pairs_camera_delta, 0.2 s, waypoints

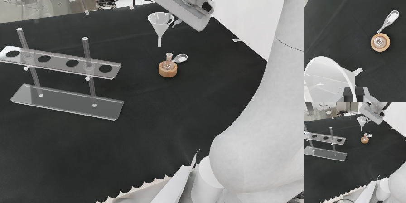R 65 -272 922, -49 56 66, 84 51 20, 3. Camera 719, 4 -72 -70

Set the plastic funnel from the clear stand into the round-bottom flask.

position x=+17 y=-5 z=+48 rotation rx=+0.4 ry=-1.4 rz=+0.0 grip=-3
